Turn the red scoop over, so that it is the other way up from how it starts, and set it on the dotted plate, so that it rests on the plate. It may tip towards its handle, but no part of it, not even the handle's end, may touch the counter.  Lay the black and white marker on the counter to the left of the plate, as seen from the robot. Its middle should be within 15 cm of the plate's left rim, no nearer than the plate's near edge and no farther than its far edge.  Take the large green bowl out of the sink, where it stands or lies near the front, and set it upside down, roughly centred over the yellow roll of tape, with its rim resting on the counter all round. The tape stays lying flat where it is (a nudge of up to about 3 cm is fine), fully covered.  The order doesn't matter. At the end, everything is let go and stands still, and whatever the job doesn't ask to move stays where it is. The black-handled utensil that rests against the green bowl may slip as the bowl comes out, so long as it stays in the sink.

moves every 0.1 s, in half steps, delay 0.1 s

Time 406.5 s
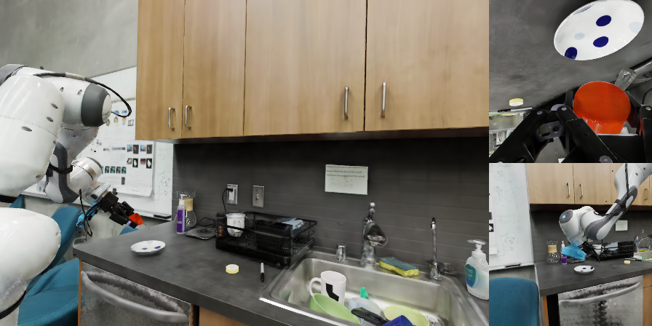C500 R391567499572565526482482597051e390465389

R501496496
R501496496
R501496496
R501496496
R501496496
R501496496
R501496496
R503496495
R501496496
R501498496
R501500494
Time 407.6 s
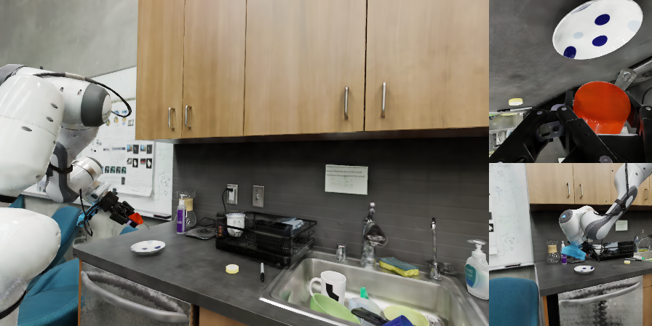C500 R391566500572564526482481597051e390465389

R501502494
R501502496
hold
hold
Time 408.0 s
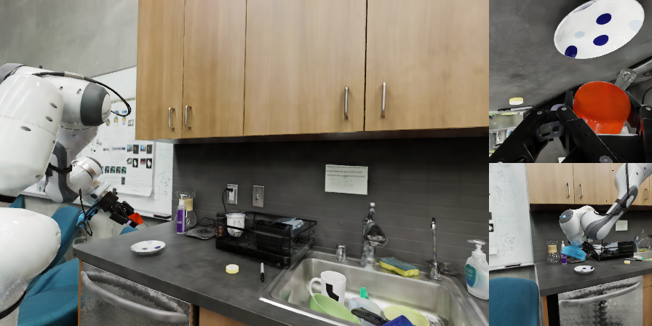C500 R391566499572564526482481597051e390465388

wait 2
R517516504505500487490
R535532509508500472490
R548548514514500460490
R549564520515500456490
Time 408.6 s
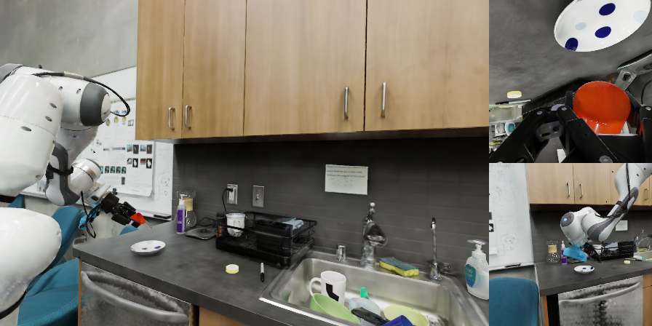C500 R395566499577558528480481596051e390466389

R542576524516502460490
R534574523513502465490
R519558522511502475490
R507550523507502486490
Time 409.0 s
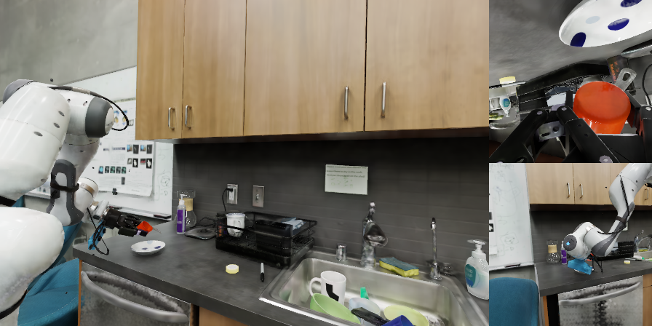C500 R402575499587539531475479595051e388472397

R499542525505502495490
R495538524
R494534522
R494534520
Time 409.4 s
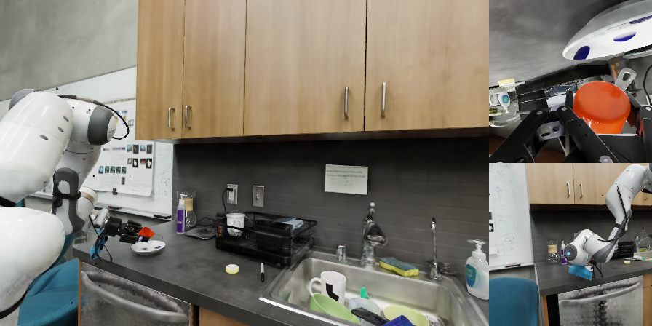C500 R403580500588536531475479594051e387476401

R494534520
R496534519
R496536519
R496534517
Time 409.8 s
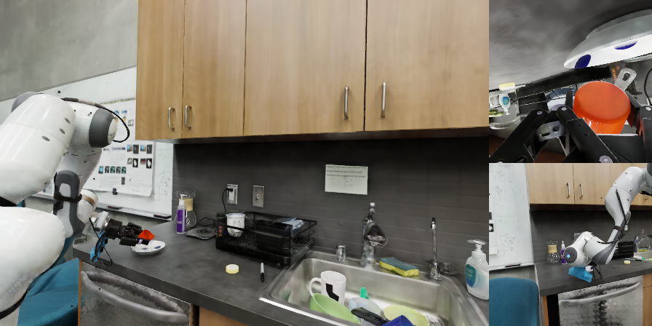C500 R403583500588536531475479594051e387477402

R494528518
R494522518
R494516518
R494514518
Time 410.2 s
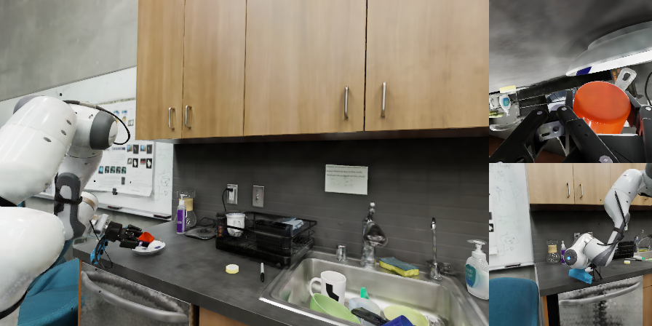C500 R403585500588536531475479594051e387478404

R496514517
R495514513
R496512509
R497508507
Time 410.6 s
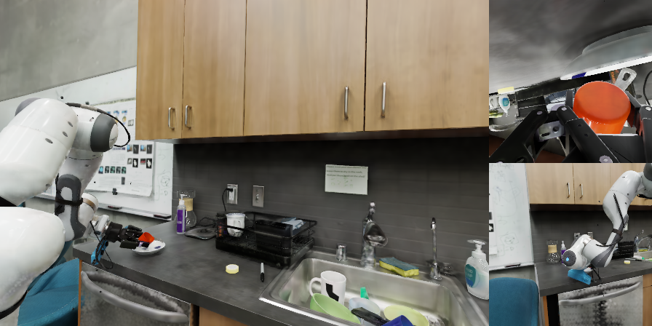C500 R403586502588535531475478594051e386480405

R498504502
hold
hold
hold
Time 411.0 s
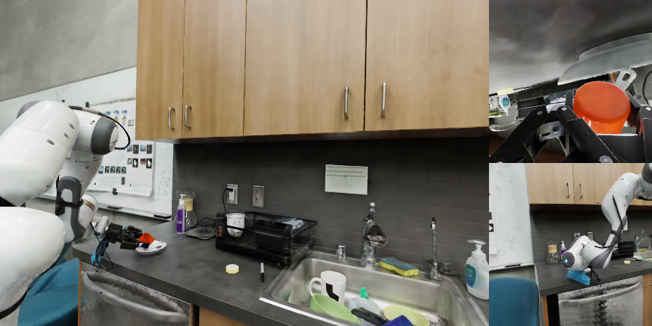C500 R402587502589534531475477594051e386481406

hold
hold
hold
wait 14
R500496500500498500526
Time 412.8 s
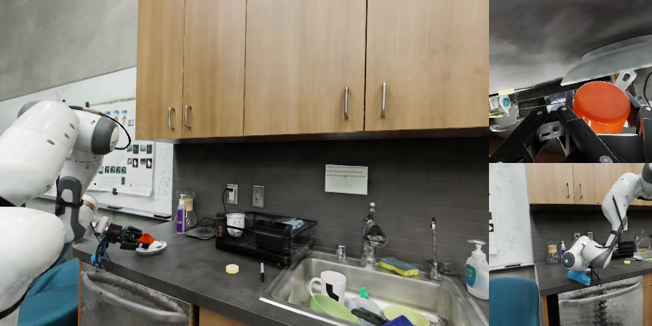C500 R403587502589535531476478594051e386481406

R498496500500498500526
R498496500500498500526
R498496502500498500519
R498498502500500500510
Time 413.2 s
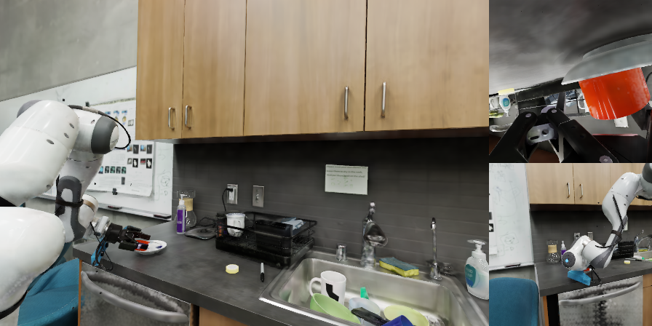C500 R403587502588535531475478594071e386481406

hold
R494454493498496500500
R489408486495494503500
R505372466484482510500
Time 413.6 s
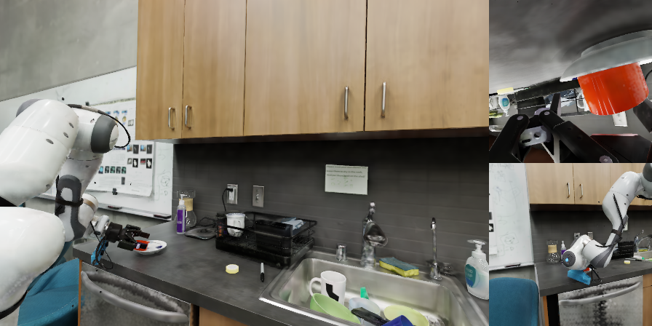C500 R402585502588535532474478594076e387478403

R525354446475474516500
R561362422467468519500
R588374403463466520500
R574416415474476514500
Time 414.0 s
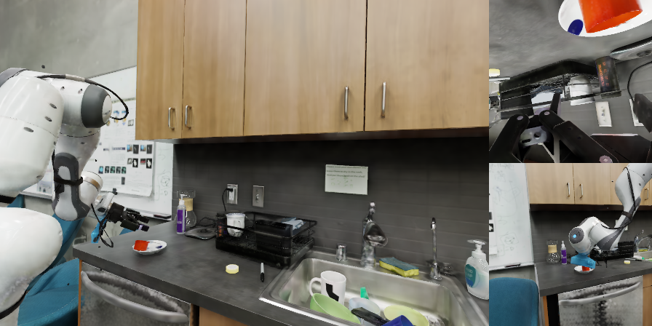C500 R405567499580545539463486592076e390465387

R567438420478480511500
R559458430478482511500
R560464438476480513500
R552468454482486510500
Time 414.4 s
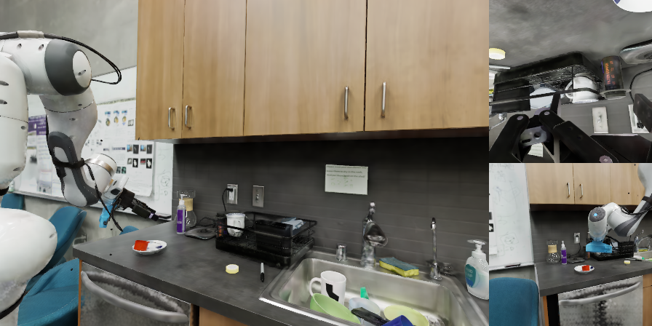C500 R416557489572555543452495588076e392455365

R558466457484486510500
R563470458482484510500
R572472456478480513500
R562476466484486512500
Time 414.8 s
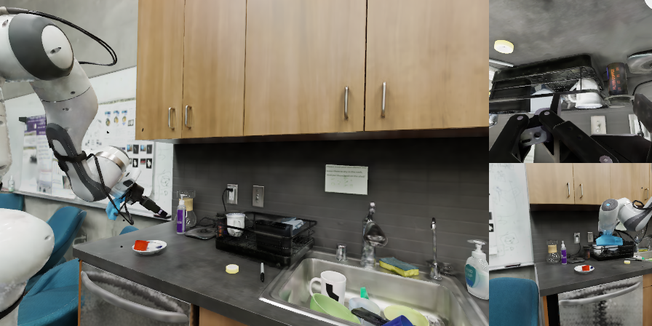C500 R425553483565562544444500583076e391453354

R567480467484484512500
R569486469482482512500
R579490469478480513500
R567492478482486510500
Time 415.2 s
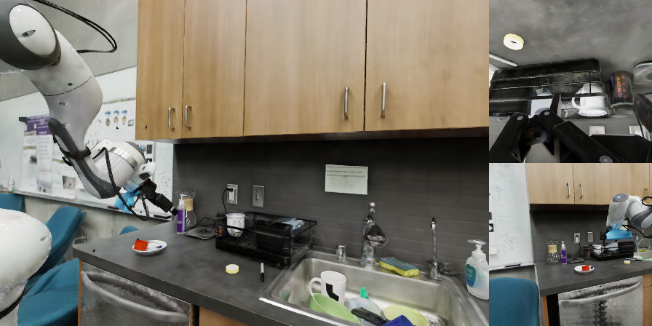C500 R435551477557570544436504577076e392452347

R571494479482484510500
R573498478482482512500
R582500474478480513500
R569500479484484510500
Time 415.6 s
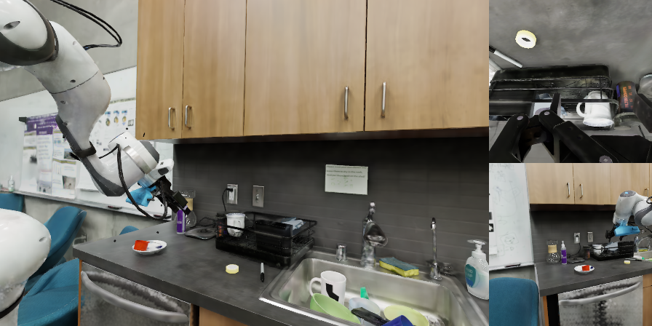C500 R446550473549577542429507570076e394452345

R567500479482482510500
R565502480480480512500
R573504478477478515500
R561502487482482512500
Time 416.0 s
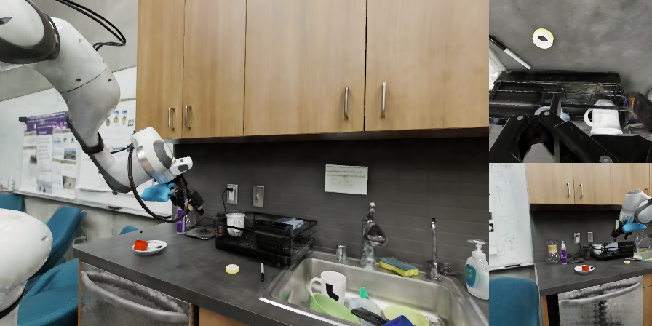C500 R458550468541582539423509563076e397452343

R567502490480482510500
R571508489478480511500
R581510489472478514500
R569512497476482511500
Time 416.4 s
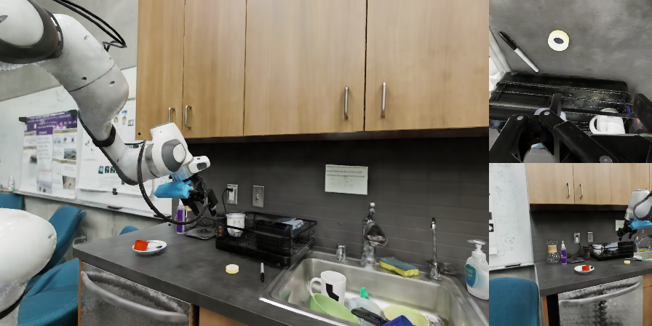C500 R468550463533587537416509554076e400453342

R572518503476482511500
R573528507474480512500
R585534506470478515500
R572530511476482511500
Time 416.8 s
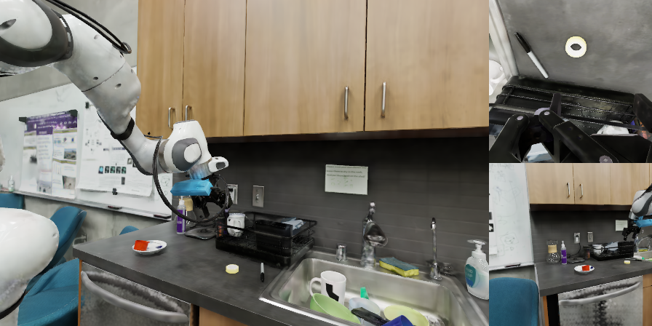C500 R479551459525591532411509545076e403453346

R575534517474480512500
R574542521474478512500
R582548521470476515500
R569540524476482511500
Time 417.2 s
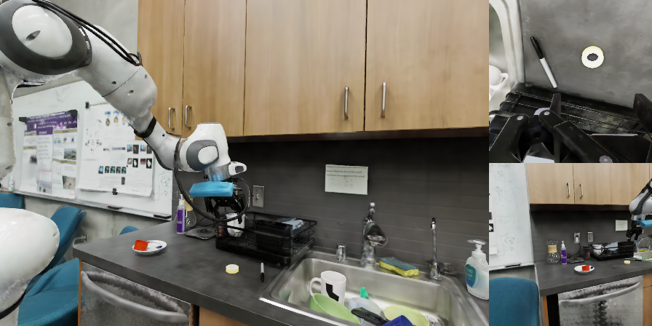C500 R489555457518595525407508536076e407454355

R575546525475480509500
R577550524474478512500
R580554522472476514500
R572548523476482511500
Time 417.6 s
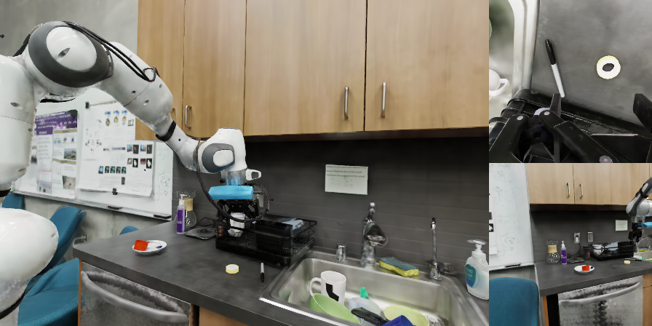C500 R499561456511598517404507526076e410458367

R565546527480482510500
R551542530482484510500
R543538530484484512500
R537532529486486511500
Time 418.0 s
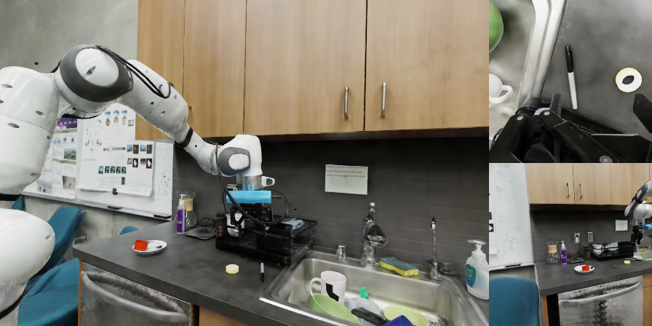C500 R508566455507599509402506518076e415463378

R531528530488488511500
R523526530490490510500
R516524529492492510500
R514522528491492508500
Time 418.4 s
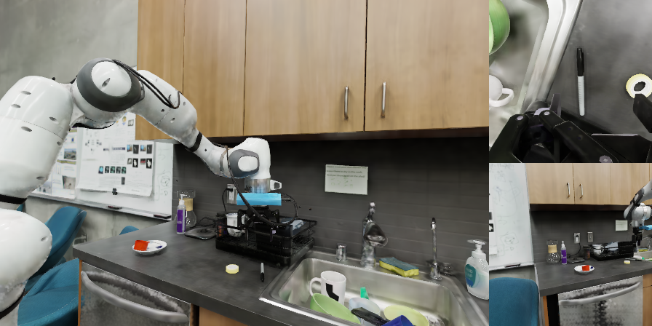C500 R513569455505600504401504513076e419467383

R512522528491492508500
R512520528491492508500
R508518527493494508500
R503516526495494507500
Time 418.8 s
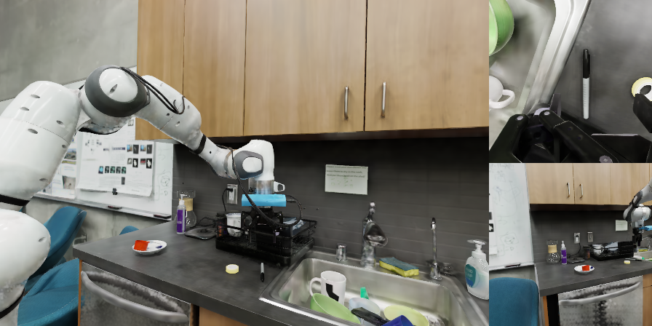C500 R516571455504600502401503511076e421470386

R498514527495496507500
R493512526498496509500
R491512526498498509500
R491512526497498507500
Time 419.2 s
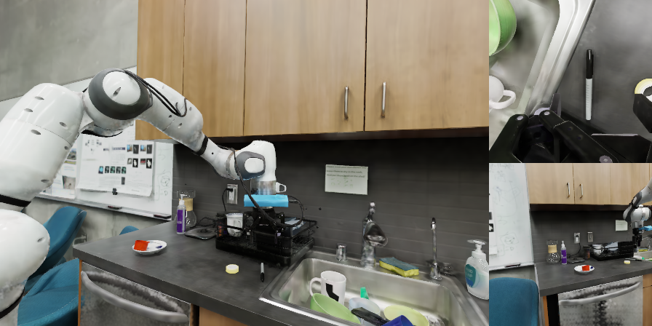C500 R517571455503600501401503510076e422471387

R497510523
R500504520
R503500512
R503496505
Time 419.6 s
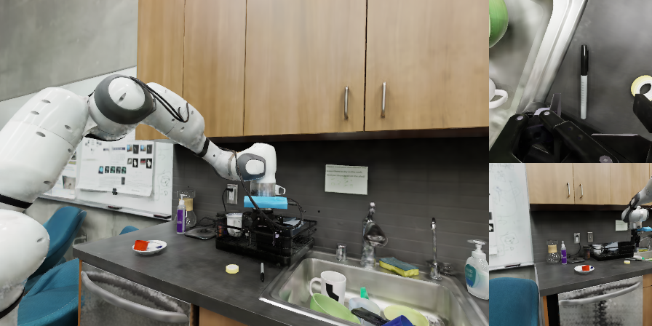C500 R516573458500600499400500509076e423473389

R502494500
R501494496
R499496494
R497498495
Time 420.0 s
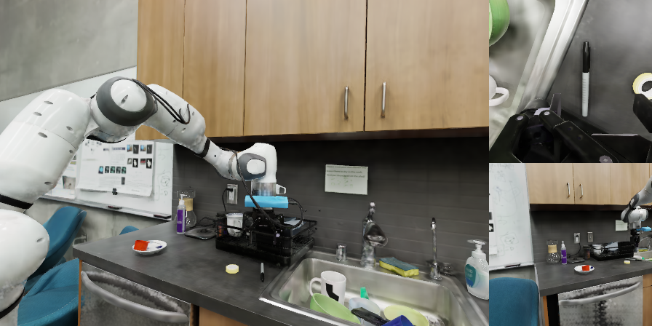C500 R517573459500600499400500509076e424474390

R495498497
R495498497
R495498497
R495498497
R495498497
R495498497
R495498497
R495498497
R495498497
R495500497
R496500499
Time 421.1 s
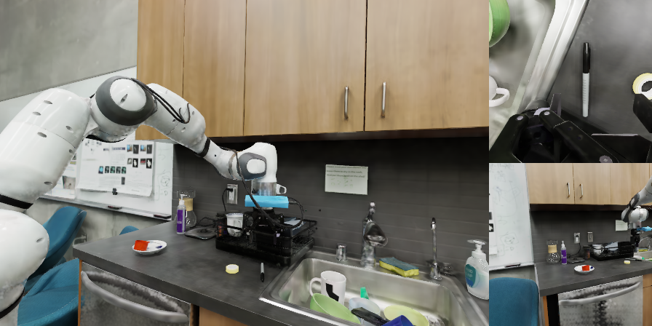C500 R517573458500600500400500509076e424473390

hold
hold
hold
hold
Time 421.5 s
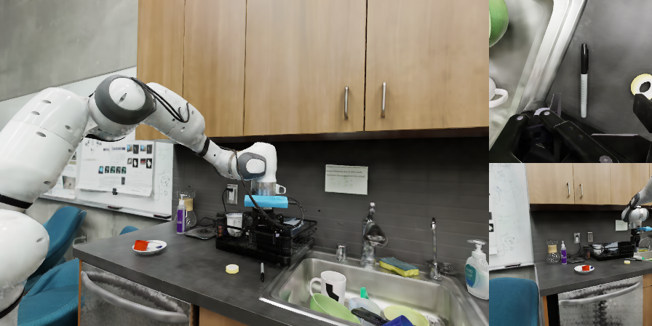C500 R516572458500600500400500509076e423473389

hold
hold
R504500499
R504530501500502500460
R505560505500504500460
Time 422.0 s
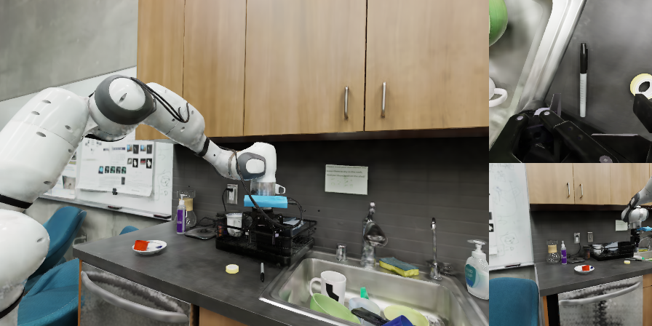C500 R516573458500600500400500509075e423473389

R506570507500506500460
R507588513502506498466
R509592514502506498475
R511588514502506498485
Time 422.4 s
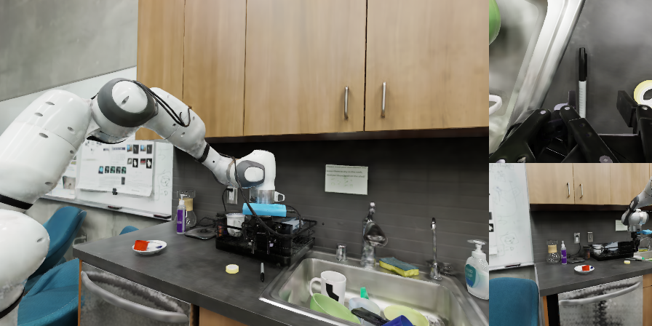C500 R515581458500600499400500510041e424475391

R513578512502506500494
R515564511
R517554511
R515544511
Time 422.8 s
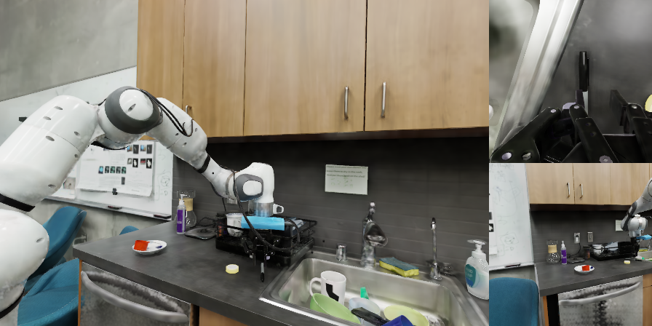C500 R514590458500600498401500511031e425478394

R515538511
R513534512
R513532512
R513534512
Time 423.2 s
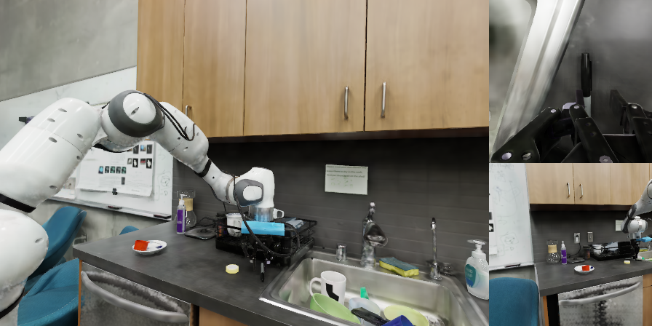C500 R515594458500600498401500512031e426479395

R512536510
R512532510
R512526510
R512520510
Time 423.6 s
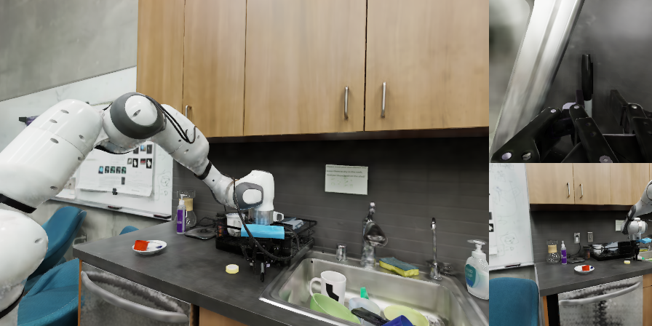C500 R515597458500600498401500512031e427480396

R512516510
R512514508
R511510506
R509504506
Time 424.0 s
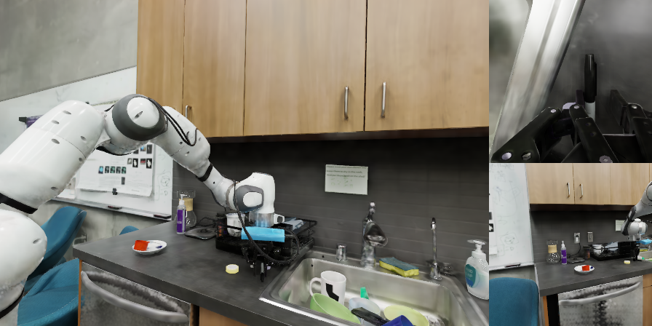C500 R515598458500600500401500513031e428481396

R508504507
R503504505
R501504504
R500504502
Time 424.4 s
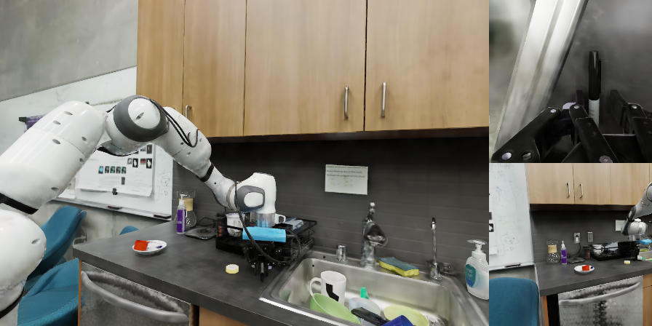C500 R516598459500600500401500513031e428482396

R500504500
R498504500
R498504498
R498504498
R498504498
R498504498498500500470
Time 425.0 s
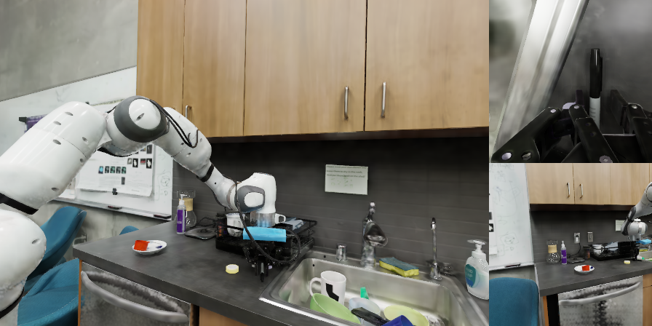C500 R516598460500600500401500513031e428482396

R498504498498500500470
R497504497498500500472
R499506494498500500482
R498506492498500500489
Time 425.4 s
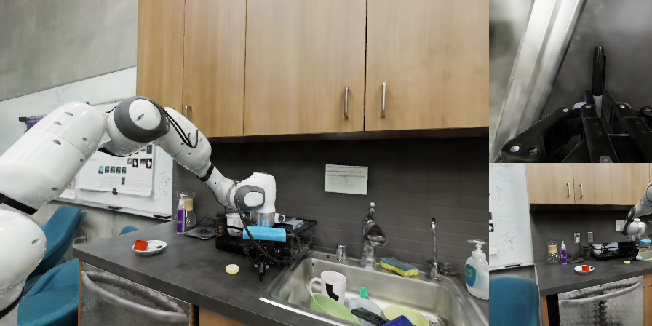C500 R516598460500600501401500512012e428482396

R498506492498500500489
R498506492498500500489
R498506492
R498506492
R498506492
R498506492
R496502470
R493496446
R491472428
R487446411
R473402422
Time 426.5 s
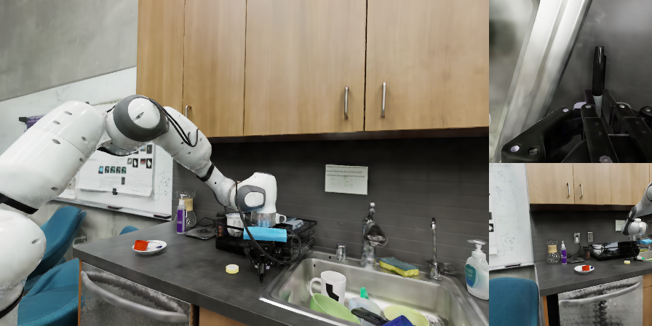C500 R517598457500600500401500513012e428481395

R458358446
R452370467
R416376489
R384394502
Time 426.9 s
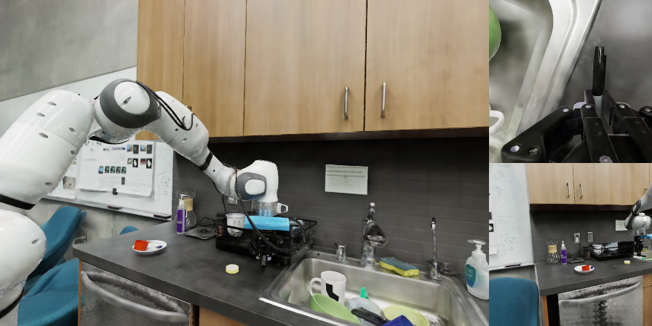C500 R516586452500600501401500511012e425474389

R370424512
R366446516
R372462515
R406472500
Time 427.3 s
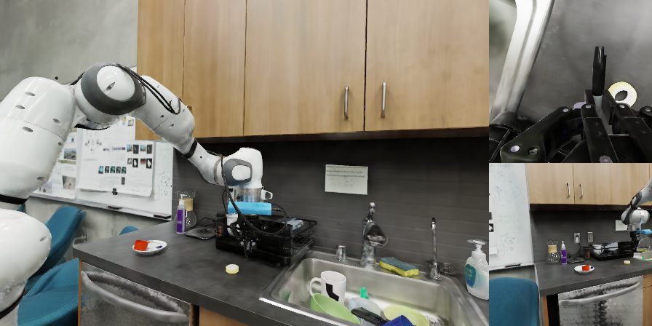C500 R502577457500600501401500511012e418467384

R412474500
R413474502
R404474510
R420474507
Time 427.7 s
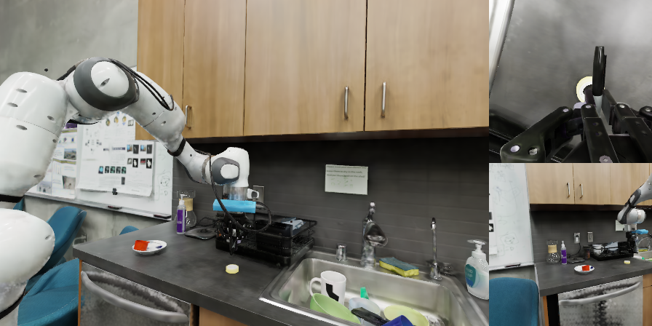C500 R490577461498600499401498511012e414465382

R418474509
R417474512503504495490
R409474515503504495490
R424474508503502495490
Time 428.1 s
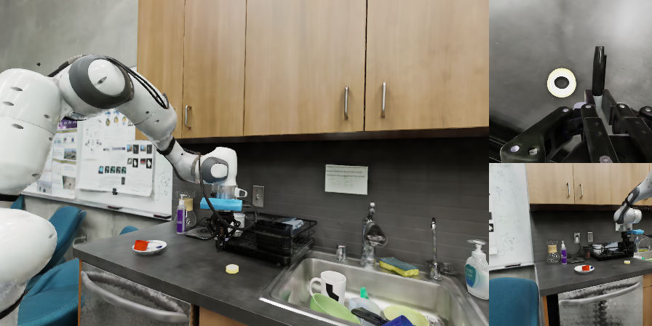C500 R479577466498600499401498511012e411463381

R422474509501502494490
R418474509501504494490
R411474515503504493490
R426476508503504495490
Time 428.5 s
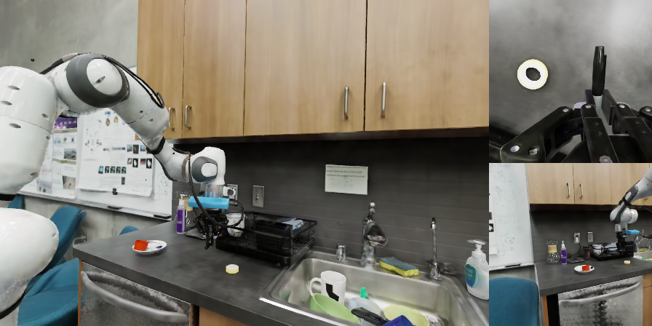C500 R467577471498600498401498511012e409462380

R424476510503502495490
R422476510503504495490
R415474514503504493490
R430474507503504493490
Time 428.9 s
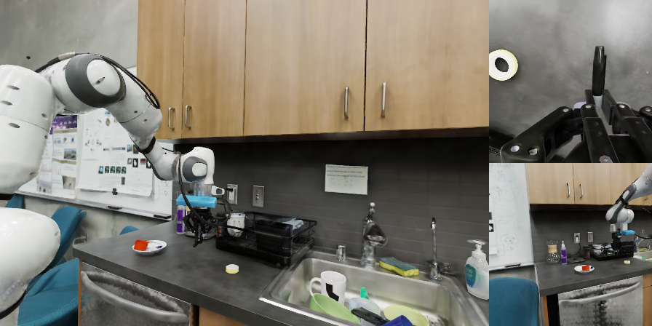C500 R456577476497600499401497511012e406462380

R426474510503502493490
R424476510503502493490
R417476514503504493490
R434476508503504493490
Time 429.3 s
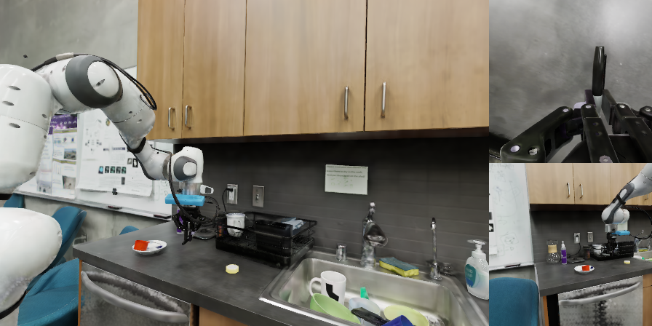C500 R445576481497600499401498511012e404462381

R431476511503504493490
R429476513503504493490
R422474519503504493490
R438474515503502493490
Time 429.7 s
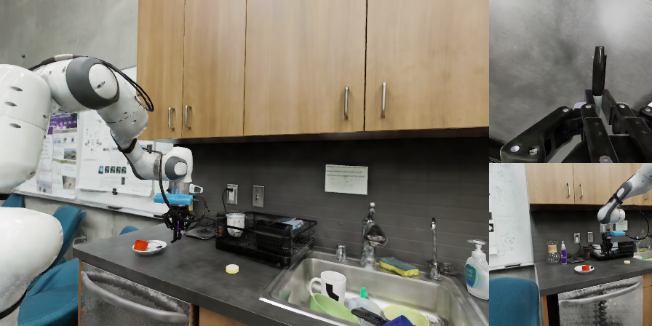C500 R434576484497600498401498511012e401462382

R437474520503502493490
R436474524503502493490
R427476530503504493490
R442478525503504493490
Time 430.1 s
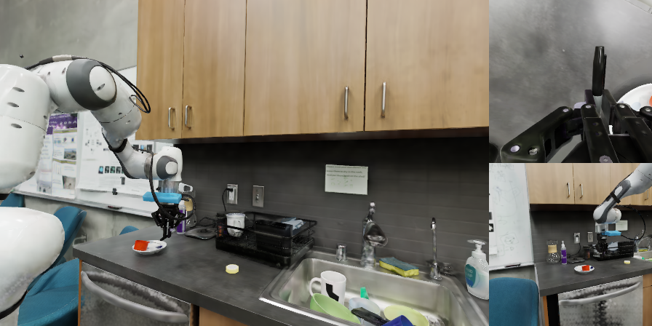C500 R423576488497600499401497511012e399462382

R440482527500504492490
R439484529500504492490
R430484535500504492490
R444484526500502492490
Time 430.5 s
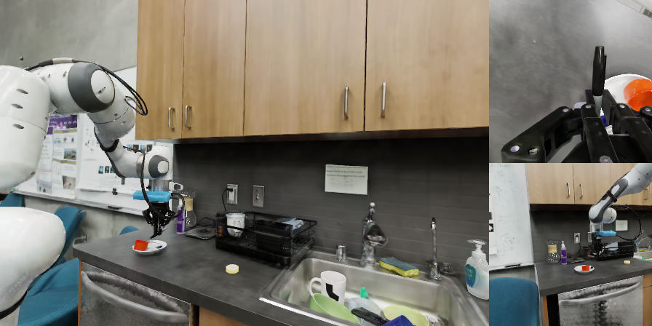C500 R412575493497600500401497511012e397463384

R441484529498502492490
R439482529498504492490
R429480534499504494490
R444480524498504492490
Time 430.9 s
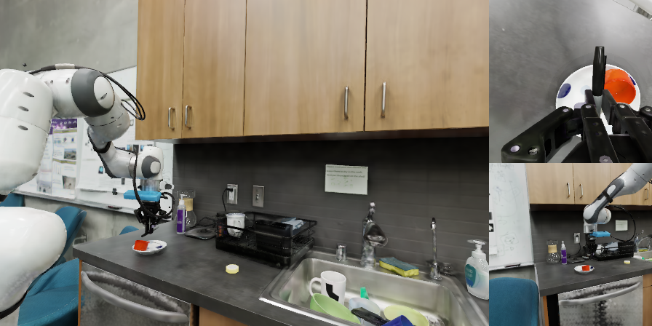C500 R401575498497600501401497511012e394464387

R440482525496504493490
R438482526496504493490
R429480532496504493490
R446480526498502492490
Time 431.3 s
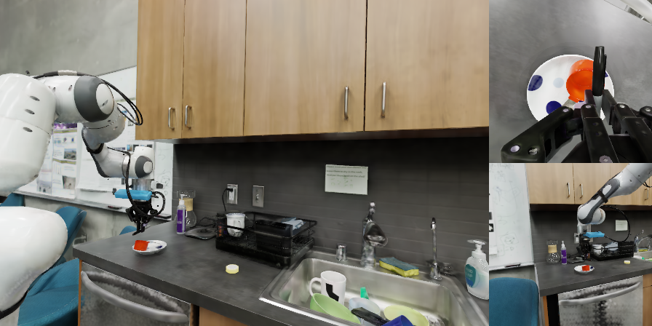C500 R390575503497600500401497511012e392467390

R442490527498502492490
R441498529498504492490
R433504531498504492490
R450500525498504490490
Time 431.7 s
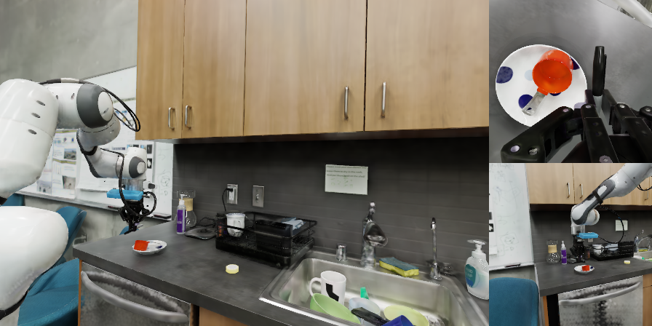C500 R380577507496600501401496511012e389470394

R459520521498504490490
R471538516498504490490
R475552516498504492490
R483540514500502492490
